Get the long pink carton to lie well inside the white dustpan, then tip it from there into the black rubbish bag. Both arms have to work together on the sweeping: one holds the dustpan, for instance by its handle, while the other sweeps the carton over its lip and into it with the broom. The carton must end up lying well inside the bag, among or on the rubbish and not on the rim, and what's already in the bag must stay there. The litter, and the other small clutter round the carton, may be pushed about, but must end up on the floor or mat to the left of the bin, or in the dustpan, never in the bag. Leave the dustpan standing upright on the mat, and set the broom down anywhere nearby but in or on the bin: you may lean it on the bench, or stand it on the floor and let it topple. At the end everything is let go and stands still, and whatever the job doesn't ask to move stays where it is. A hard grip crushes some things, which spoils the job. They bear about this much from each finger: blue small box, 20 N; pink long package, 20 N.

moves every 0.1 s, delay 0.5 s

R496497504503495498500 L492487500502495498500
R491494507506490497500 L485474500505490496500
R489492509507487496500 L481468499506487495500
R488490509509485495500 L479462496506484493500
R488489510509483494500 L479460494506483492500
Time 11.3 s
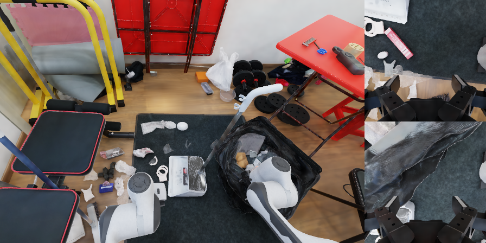C553 R609726312498600498511498401085e626638197 L485723293502600500519499402085e504639176

R490490509509484494500 L482464494505484492500
R490490509509483494500 L482463495505483492500
R489490510510483494500 L482462495505483492500
R490492509509484494500 L484465496504484492500
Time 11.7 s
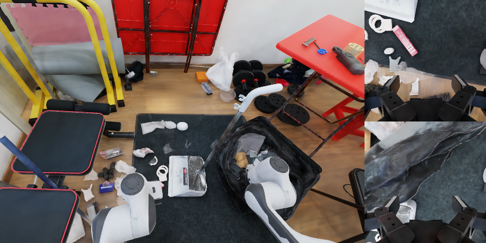C553 R607724314500600503518503402085e627638196 L480717294504600505526504404085e504640175

R490492509509483494500 L482463496504484492500
R489492509510482494500 L481462496504483491500
R490493508509484494500 L483465496504484492500
R490494507509484494500 L482463496504484491500
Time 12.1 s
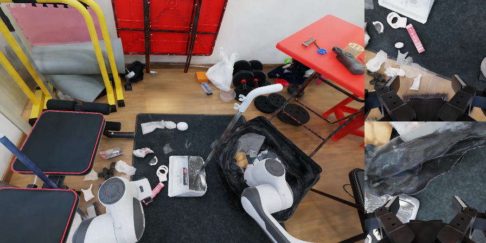C553 R603721318504599512533510406085e628639195 L473706294508599514541509409085e506642171

R489494507510483494500 L481462496505483491500
R490495506509484494500 L483465496504484491500
R490494506509483494500 L481463496505484491500
R489493507510482493500 L481462497505483491500
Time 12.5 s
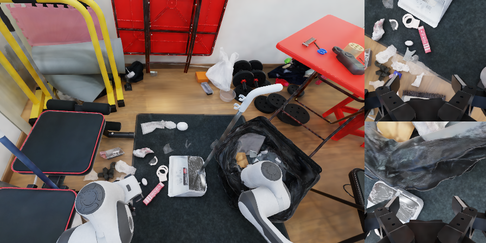C553 R599717322506598521548516413085e629640194 L467695294511597522555512418085e508642170

R491494506509484494500 L482466497504485491500
R489494507509483494500 L479466497505484491500
R488493507510482493500 L476466498505483490500
R490495506509484494500 L479472499504485491500
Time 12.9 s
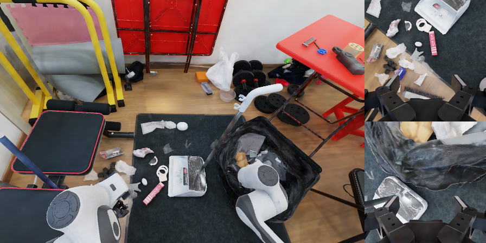C553 R595715325507595531561520423085e630640194 L460684294513594531568514428085e509643170

R489494506510483494500 L474473500504484491500
R488493507510482493500 L470473501505483490500
R490495505509485494500 L474479501504486491500
R489494506509484494500 L469480502505484491500
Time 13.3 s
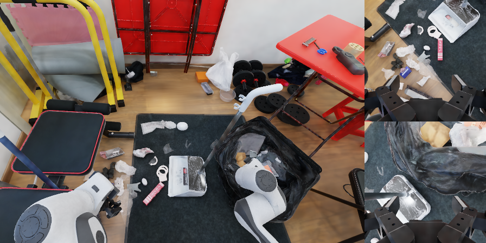C553 R591712328507591540573523435085e631640193 L454673293513591540580514441085e510643170

R488493507510482494500 L464481503506482491500
R490495506508484494500 L469485504505485492500
R489495506508483494500 L464487503506484492500
R488494508509482494500 L460488503507483491500
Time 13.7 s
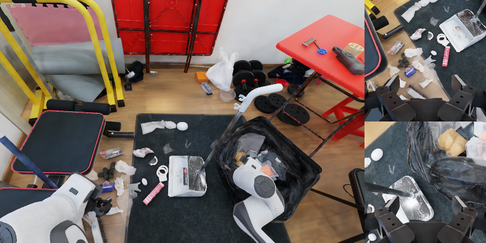C553 R587709332504587549583524450085e632641193 L446664292512587548589512455085e510642172

R490496506508485495500 L465491504506485492500
R489496507508484495500 L461493503506485492500
R488496509508483494500 L458495504506483492500
R489497508507484495500 L462497504506485492500
